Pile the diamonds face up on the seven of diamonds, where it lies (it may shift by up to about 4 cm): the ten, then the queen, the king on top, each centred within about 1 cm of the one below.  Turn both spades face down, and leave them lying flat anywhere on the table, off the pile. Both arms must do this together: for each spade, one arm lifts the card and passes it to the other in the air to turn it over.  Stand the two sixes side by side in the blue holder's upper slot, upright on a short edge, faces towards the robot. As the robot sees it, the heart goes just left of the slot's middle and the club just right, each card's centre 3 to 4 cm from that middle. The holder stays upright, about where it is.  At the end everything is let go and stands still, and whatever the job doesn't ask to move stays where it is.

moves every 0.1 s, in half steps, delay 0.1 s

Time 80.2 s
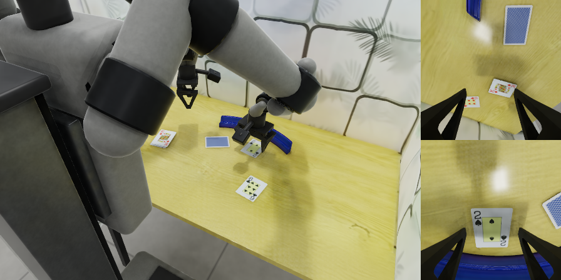C539 R536657435500600501421499562078e536561364 L481629462501600500502500400075e433519426

R500502498
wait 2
R500504500
R500508500
R500512500
R500508500
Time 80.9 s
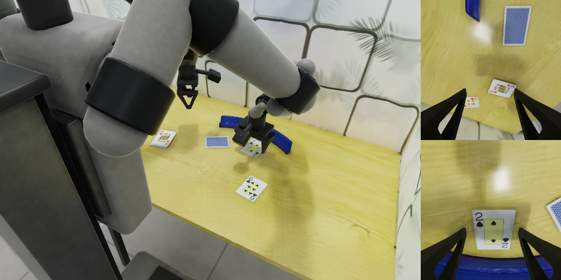C539 R537659435501600500421500562078e536562364 L481629462501600499502499400075e433520426

R499506504
R501506504
R500506502
R500506500
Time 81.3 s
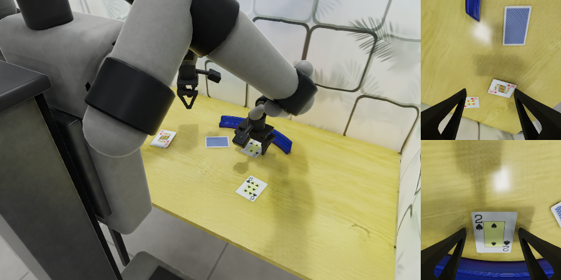C539 R537660435501600500421501562078e535563365 L481629462501600499502499400075e433520426

hold
R500502502
R500504502
R500506502
R500506502
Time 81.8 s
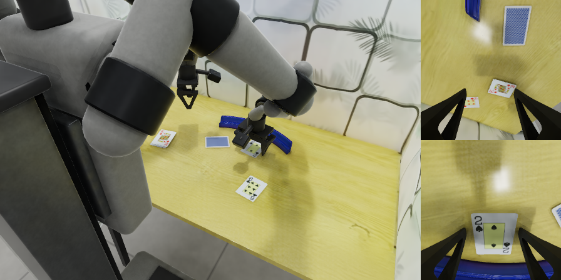C539 R537660435500600500421500561078e535563365 L481629462501600499502499400075e433520426

R498506500
R498506500500500500474
R498506500500500500474
R500504498500500500485
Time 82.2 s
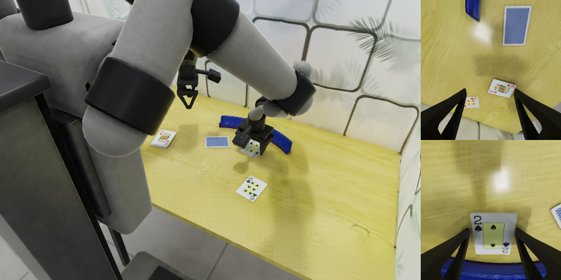C539 R536660435500600500421500561064e535563366 L481629462501600499502499400075e433520426

R500502500502500500494
R499500498500502500494
R498502500500502500494
R500502498500500500504
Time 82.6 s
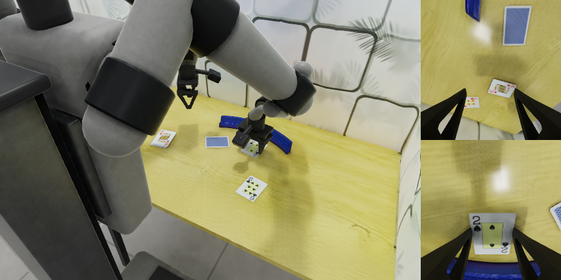C539 R536660435500600501421500561060e535563365 L481629462501600499502499400075e433520426

R499500498
hold
hold
hold
hold
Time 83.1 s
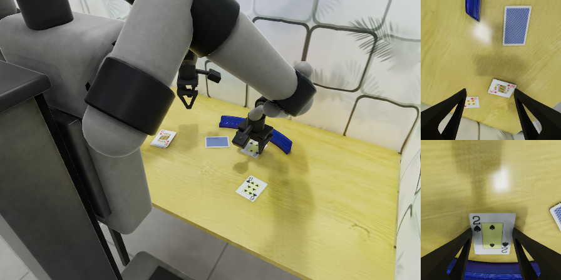C539 R536660435500600501421500561060e535563365 L481629462501600499502499400075e433520426

R500488500
R500474500
R501442502500504500500
R503414505498510500500
R495414513492532506500
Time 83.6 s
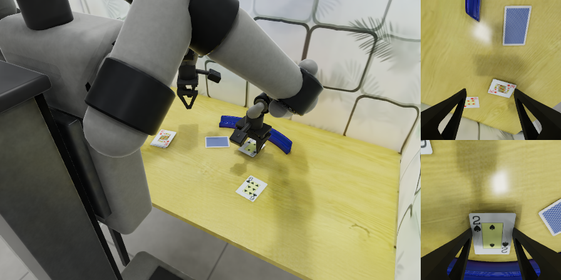C539 R533655433497600499422499563060e537560363 L481629462501600499502499400075e433520426

R484434513487552511500
R473458510485558517500
R468470504487556519500
R470472505488558522500
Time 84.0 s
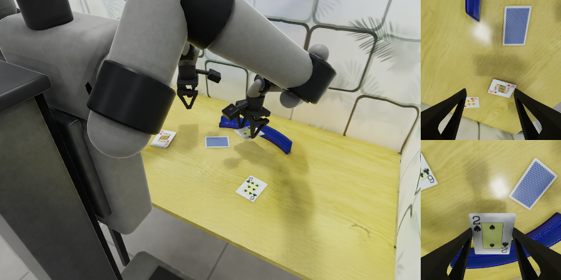C539 R529642437486599494450498586060e540554360 L481629462501600499502499400075e433520426

R470470505490556524500
R470474505493550529500 L512500503502504492500
R472478503494544531500 L525502506502508486500
R476482506498538532500 L551502517497516472500
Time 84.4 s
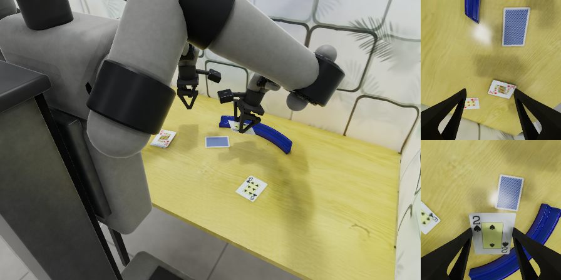C539 R522637437465593496486499599060e541554356 L482629462504600499500499400075e433520427

R479480509500534533500e506522475 L574500525493524461500
R479482511504530534500e506526475 L589500533490528452500
R478490505504526534500 L591500538489528448500
R482492506504522532500 L581506529483528446500
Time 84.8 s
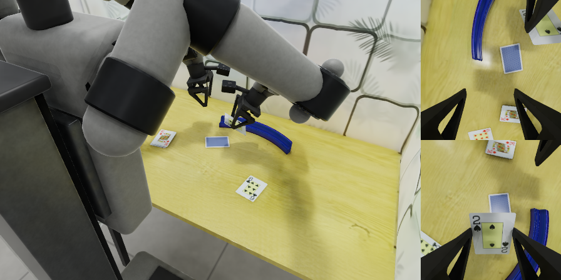C539 R517634438443582506509499600060e543557352 L499629466532594492480498402075e431525429

R483488508506520533500 L571510520478528447500
R486486513510518534500 L544516507477524447500
R487490509510518534500 L522518493475520444500
R486494507510516534500 L488522466473518444500
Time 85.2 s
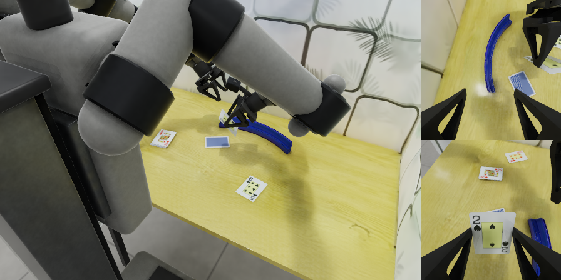C539 R512632439426566517522500598060e543562348 L512628471564572472462497408075e430541432

R490494506510516534500 L454528461473512446500
R492494506510514534500 L417528454472506447500
R490494508512514534500 L397528449473500446500
R488494507512514532500 L389528443472498447500
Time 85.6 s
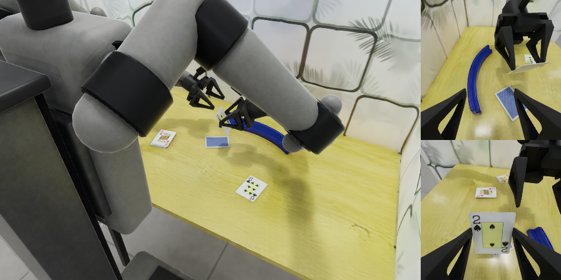C539 R510630440415545529532500595060e541569345 L505631462583534455452499412075e422559432

R480492507514514533500 L397526434472500449500
R483490508514514533500 L453520442481502468500
R488494507514514533500 L504514453491500485500
R485494509515512531500 L527496474500502494500
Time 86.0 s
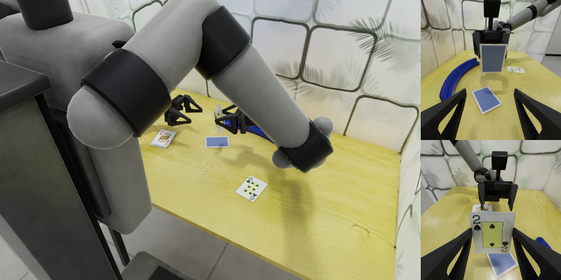C539 R506629441411521540541500591060e538577343 L488636451588503453453497412075e410574428

R481492510517512531500 L528488487
R476492514513508522500 L516496494
R471496517507506512500 L512500493
R484494514505502503500 L510500494
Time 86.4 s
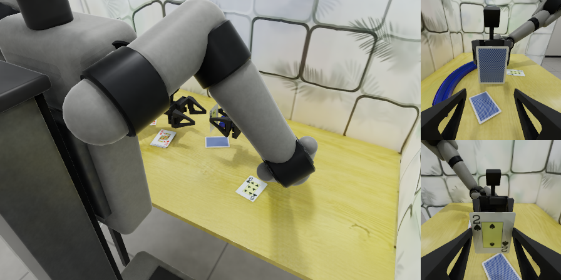C539 R502628442412502547547501588060e533585342 L492635449588500452452499412075e411574428

R498494510504502501490 L507500496
R501496504 L505498497
R503498503502500499504 L505498497
R503496505 L505500497
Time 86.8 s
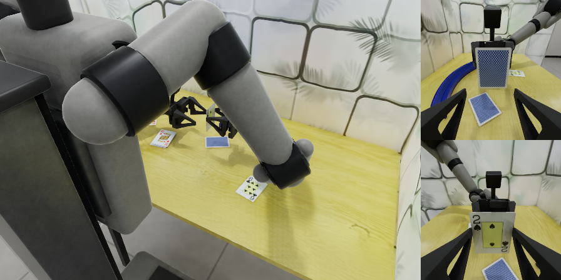C539 R500628443412500548548501588060e532586342 L492635448588500452452499412075e411575428

R503496505 L504498499
R503498503 L504498499
R504498501
R503498503
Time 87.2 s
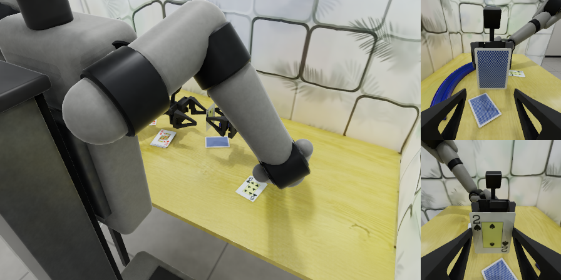C539 R500628443412499548548501588060e532586343 L493635448588500452452499412075e412574428

hold
hold
hold
hold
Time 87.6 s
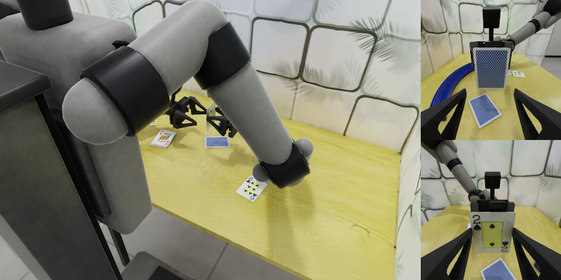C539 R500628443412499548548500588060e532586343 L493635448588500452452499412075e412574428

hold
L513498491
L525496484
L522496485
L522494485
L520496487
